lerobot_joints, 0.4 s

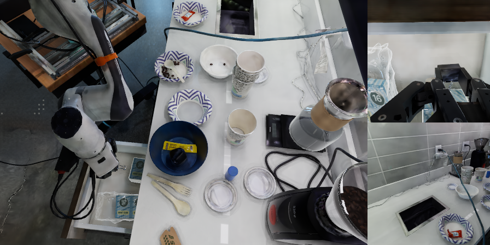R joints -16 44 -17 -98 20 140 -77, 575 -335 -78, 2 3 -100, -58 82 1, 29. Camera 924 -353 723, -31 34 -89, 75 66 0
{"j1.pos": -15.8, "j2.pos": 43.9, "j3.pos": -16.6, "j4.pos": -98.2, "j5.pos": 19.8, "j6.pos": 139.8, "j7.pos": -77.0, "grip.pos": 33}

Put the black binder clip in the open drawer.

{"j1.pos": -19.1, "j2.pos": 50.6, "j3.pos": -13.4, "j4.pos": -92.8, "j5.pos": 22.1, "j6.pos": 142.1, "j7.pos": -79.7, "grip.pos": 21}
